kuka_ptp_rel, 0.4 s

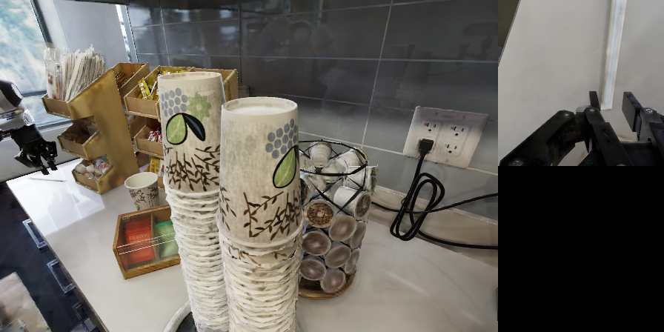R joints 40 27 21 -102 -24 118 137, 510 -352 52, -19 -10 -98, 44 -90 0, 30. Camera -556 -168 456, 54 -71 -46, -80 -60 -2

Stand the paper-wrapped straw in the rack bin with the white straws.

PTP_REL {A1 -0.07, A2 0.40, A3 0.30, A4 0.41, A5 -0.55, A6 -0.43, A7 0.42}
GRIP(29.6)
